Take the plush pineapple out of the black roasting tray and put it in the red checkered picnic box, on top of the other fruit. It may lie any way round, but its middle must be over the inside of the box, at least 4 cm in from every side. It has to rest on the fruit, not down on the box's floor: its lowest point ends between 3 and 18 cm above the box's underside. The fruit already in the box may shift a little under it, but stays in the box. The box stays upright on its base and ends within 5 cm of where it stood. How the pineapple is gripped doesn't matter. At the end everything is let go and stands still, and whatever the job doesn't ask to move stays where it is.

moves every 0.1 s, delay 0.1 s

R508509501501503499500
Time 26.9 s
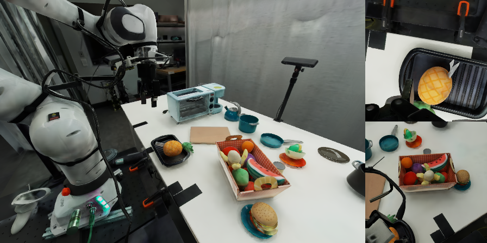C529 R459558384493597476434513574089e385467313

R515517502502506498500
R529536504507517496500
R541552504510527494500
R543564504513534494500
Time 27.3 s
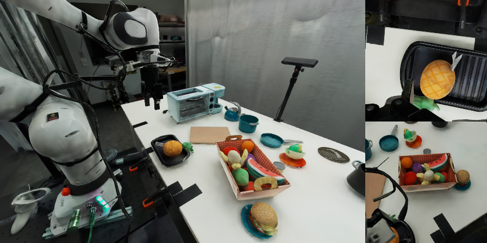C529 R464563385495598480440513579089e386466315

R539569503514537494500
R530566503513533495500
R522561503511529496500
R514548503507520498500
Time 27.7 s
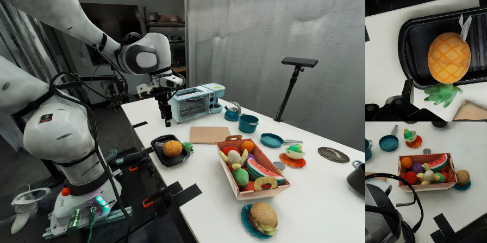C529 R477585386499600496472504596089e394463323

R509536503505513499500
R505521504503508500500
R503509504502505500500
R502502503501504500500
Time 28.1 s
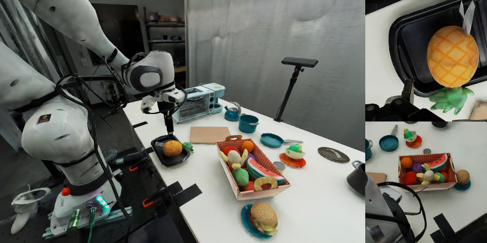C529 R478594386499600499481501598089e400461328

R502498503501503499500
R502498503502503499500
R502498503502503499500
R502498502
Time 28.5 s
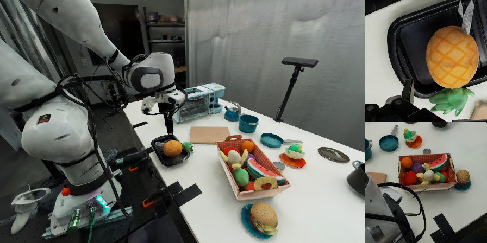C529 R479594386499600499482501598089e401461328

R501498501
hold
hold
hold
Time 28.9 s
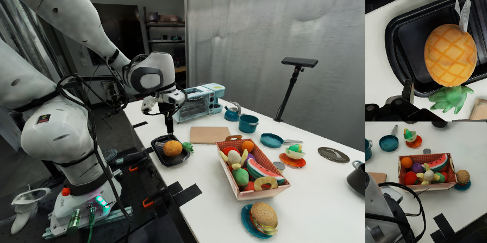C529 R479594386500600500484500599089e401461329

hold
hold
hold
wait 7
R499501499
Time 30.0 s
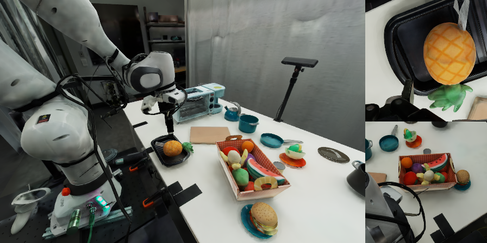C529 R479594387500600501484500599089e401461329

R498501499
R498510500499499501500
R498520501499498501500
R498539503499495501500
R499556505500493501500
R500569504499493502500
R500576503499493503500
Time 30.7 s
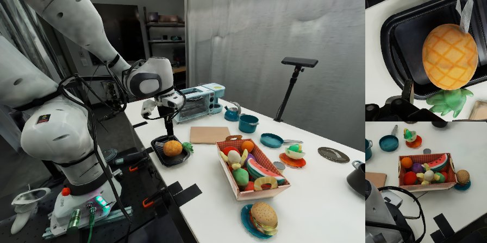C529 R479602387503600502482499598089e408460333

R501571502498494503500
R502565502498495503500
R501553503498497503500
R501541506499498503500
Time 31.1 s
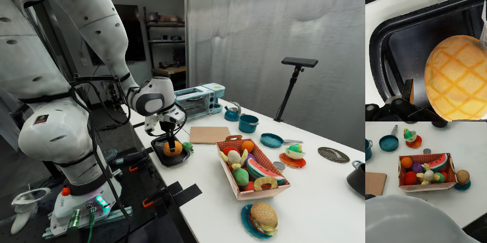C529 R478617386502600500478500598089e424461342

R502528507
R503518505
R503513503
R502510502
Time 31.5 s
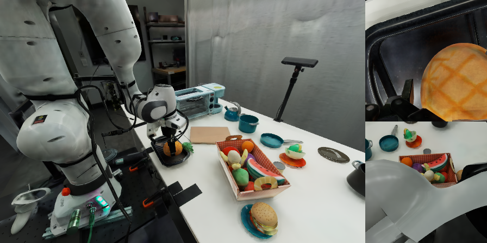C529 R478623388500600500478500598089e433463346

R501510501500499500460
R501510501500499500460
R500510501500499501460
R499508501500499501460
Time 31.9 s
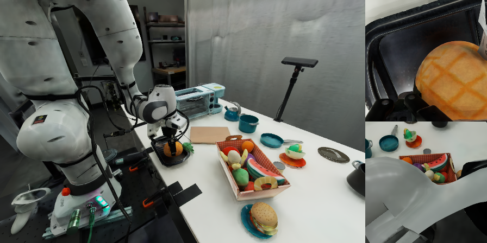C529 R479624388501600500477500597057e435464346

R499506501499499501460
R498505500499499501460
R498503499500500501460
R498502499500500501460
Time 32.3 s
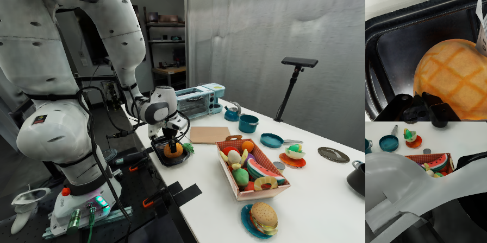C529 R479625388501600500477500597045e437464347

R497502499500500501460
R497502499
R497502499
R497502499
R497502499
R497502499
R497502499
R497502499
R497502499
R497502499
R497502499
R497502499
R497502499
R497491499
R497479499
R498453499500504501490
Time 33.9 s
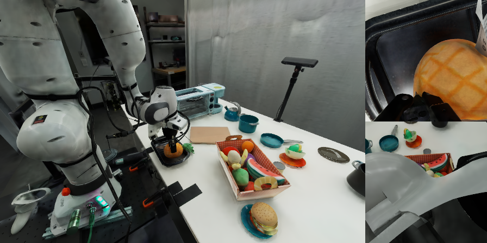C529 R480625388500600501478500598045e434463346

R499427498499507500490
R505405496499513499490
R509391493500519497490
R519391489501526496490
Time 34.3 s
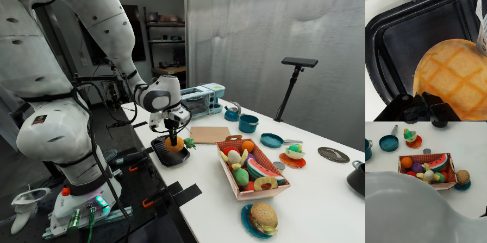C529 R482611389497600498487501599045e423461341

R527397485502532497490
R542415480503537498490
R554431479503539500490
R566451479503541501490
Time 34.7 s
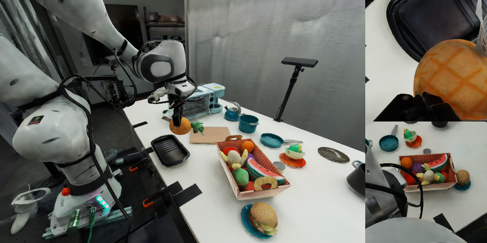C529 R495581383502600499525501597044e403460332

R573465479502541502490
R579480480501541503490
R583491482501540504490
R586498484501538504490
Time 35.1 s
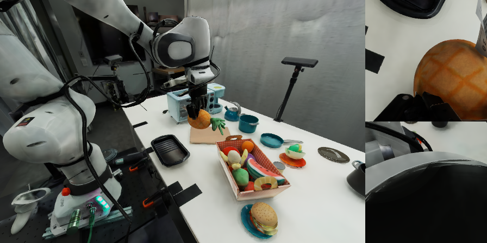C529 R515572374503600500559498580044e410460335

R587501485501536504490
R586502485501532504490
R584503486501528503490
R573506490501521503490
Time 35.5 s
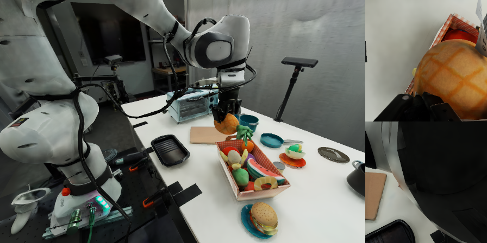C529 R541575366502600499585499553044e433462337

R563510494501515502490
R542512500501508502490
R525512505501503502490
R510503508
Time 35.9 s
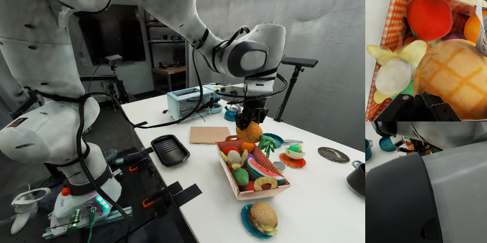C529 R560581360501600500593500538044e451468337

R502494510
R499486510
R498483510
R498483509
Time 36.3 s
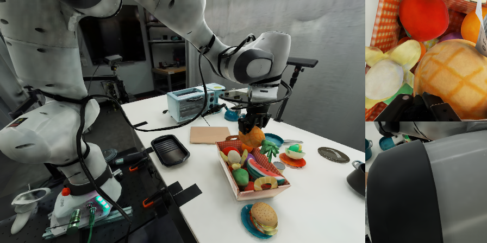C529 R562585360499600500593501537044e455471337

R496485509
R493489507
R493492504
R494496502
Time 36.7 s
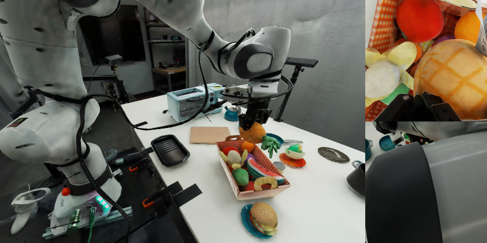C529 R563582362500600500593500538044e455470337

R496500500
R497503500
R497504500
R498503500
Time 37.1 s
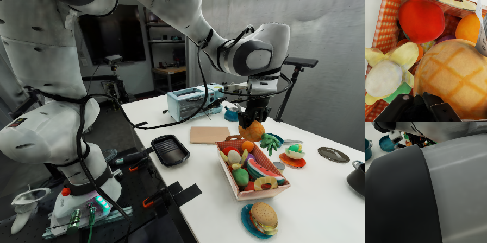C529 R562580363500600500592500538044e454470337

R499502500
hold
hold
hold
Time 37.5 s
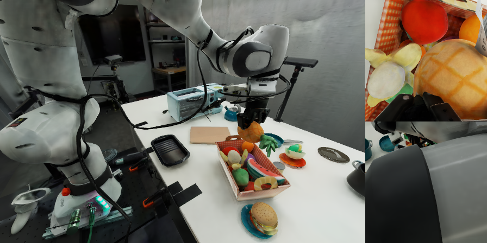C529 R561581362499600500592501538044e454470337

hold
hold
hold
hold
hold
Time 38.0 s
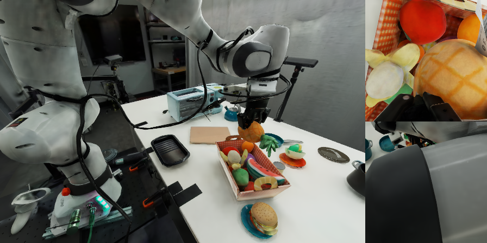C529 R562581363500600500593500538044e453470337

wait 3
R499509504
R498517507
R498530508500498500490
R499541507
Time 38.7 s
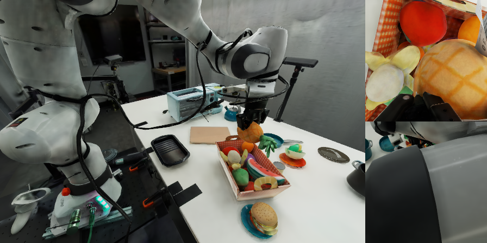C529 R561583363500600501593500538043e454470337

R501546505
R504548503
R506544501
R508539501
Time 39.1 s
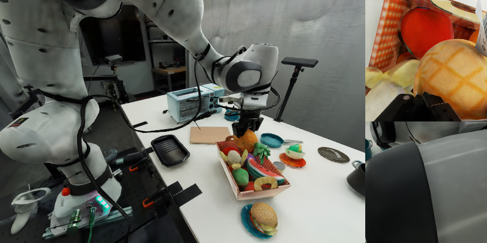C529 R559593365500600501592499539043e456471338

R508531501
R507526500
R507518500
R507514500
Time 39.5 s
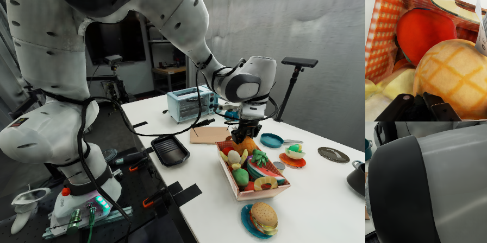C529 R559600365500600502592499539043e460474338

R506512500
R506512500
R506512500498499500540
R506512500498499500540
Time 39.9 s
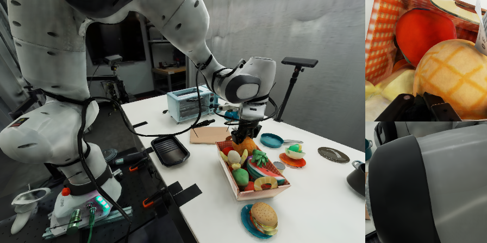C529 R559601365500600502592499539042e460474338

R506510500498499500540
R506505499498499500537
R506499500499500500525
R504495500499500500514
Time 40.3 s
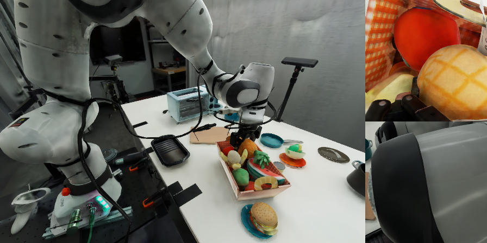C529 R560605365500600500592500539081e463476338

R501494500
R498495500
R496497499
R495498499
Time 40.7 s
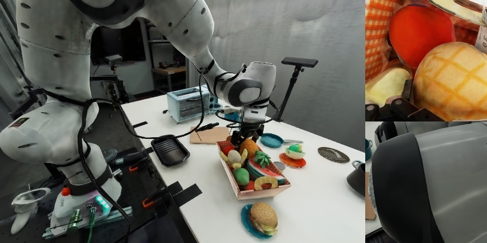C529 R562604365501600500592499539089e463476339

R496498498
R497498499
R498498499
R498498499
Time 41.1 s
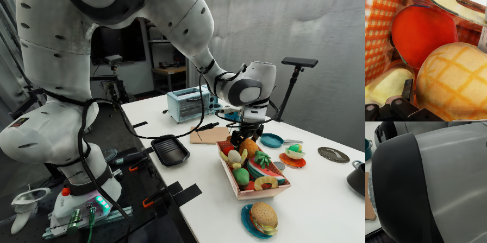C529 R561604365500600500592500539089e463476339

R498497499
R498497499
R498498499
R498498500
R498499500
R498500500
R498501500
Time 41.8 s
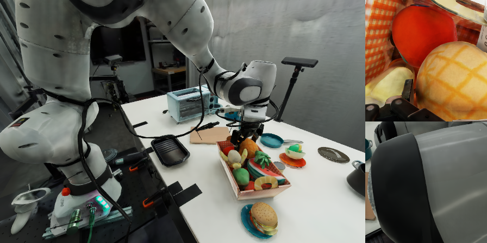C529 R561603365500600500592500539089e463476339

R498501499
R498501499
hold
hold
hold
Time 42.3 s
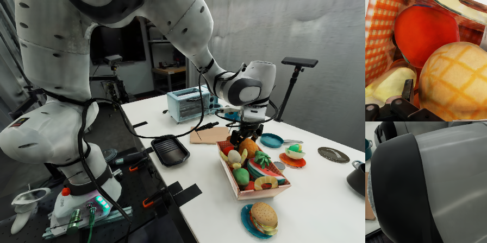C529 R560604365499600499592501539089e463476339

hold
R501491501
R501483501
R501464501
R499448501
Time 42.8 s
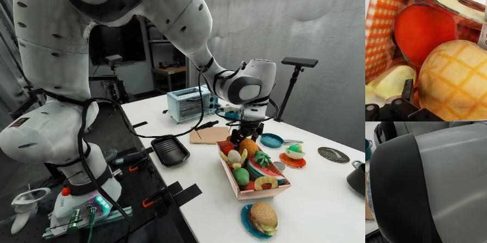C529 R561600364500600499592500539089e460474338

R499434501
R500425503
R501435505
R502449507503499501500
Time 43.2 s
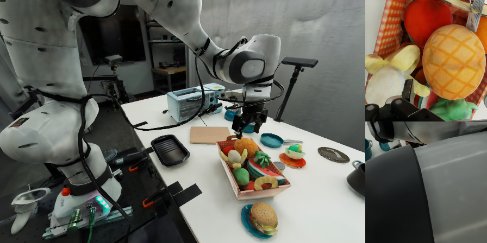C529 R560580363501600496592500539089e453469338

R502473508504499502500
R503491509504499502500
R504502509505499503500
R504505509505499503500
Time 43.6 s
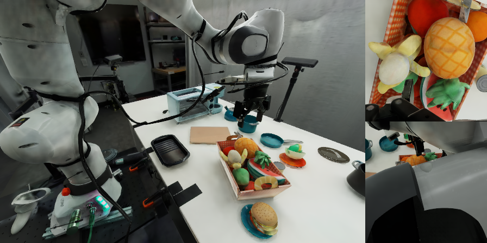C529 R560572363502600496592500539089e448467337

R504505509504499503500
R505504508504498502500
R506504507504498502500
R507503505503498502500
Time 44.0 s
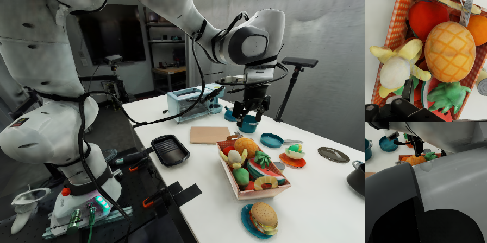C529 R559573364501600498592500539089e448467337

R506502503
R505501501
R503500500
hold
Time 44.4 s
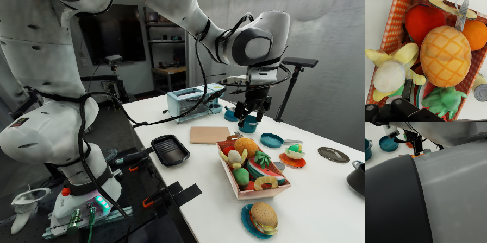C529 R561574365499600500592500540089e451468338

R498499499
R498499499
R498499499
R498499499
R498499499
R498499499
R498499499
R498499499
R498499499
R498499499
R498499499
R497499499
R497499499
R497499500
R497499500
R498499500
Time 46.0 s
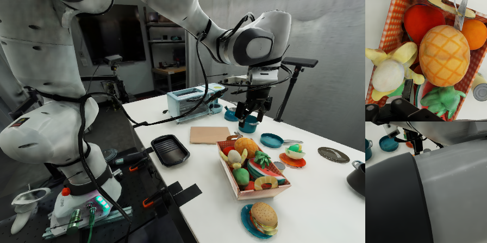C529 R561574365499600500592501540089e451468338

hold
hold
hold
hold
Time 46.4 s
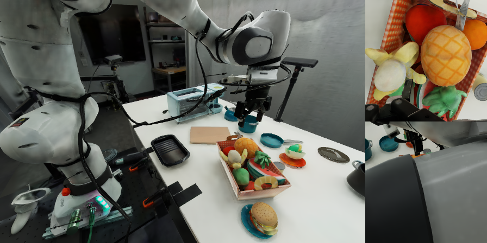C529 R561573365499600500592501540089e450468338

hold
hold
hold
hold
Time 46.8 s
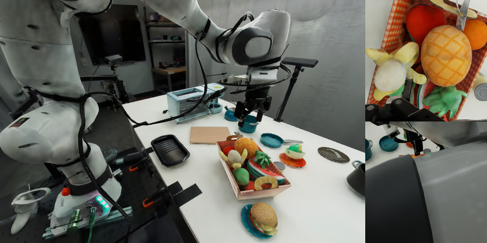C529 R561573365499600500592501540089e450468338

done
